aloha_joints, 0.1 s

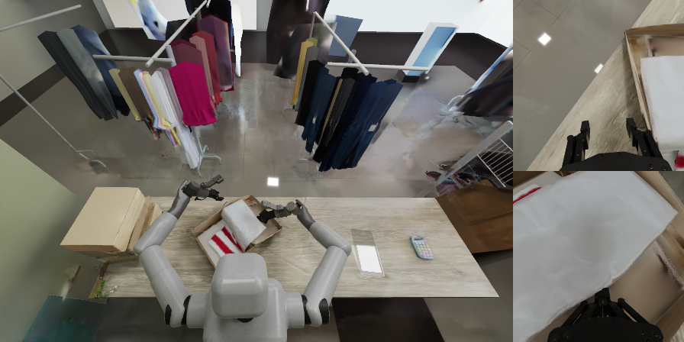R joints 72 38 -97 -65 55 -1 50, 496 -48 63, 5 81 -58, 100 -6 0, 0. L joints -85 43 86 -66 -54 46 -42, 609 194 149, 37 -45 -82, -77 -64 0, 49. Camera -49 -28 1214, 63 -1 -78, 0 -100 1
[-1.488, 0.752, 1.507, -1.147, -0.949, 0.801, -0.725, 0.67, 1.260, 0.665, -1.699, -1.139, 0.958, -0.026, 0.877, 0.00]

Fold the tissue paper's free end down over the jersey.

[-1.488, 0.752, 1.507, -1.147, -0.949, 0.801, -0.725, 0.69, 1.305, 0.705, -1.689, -1.224, 0.971, 0.042, 0.879, 0.00]
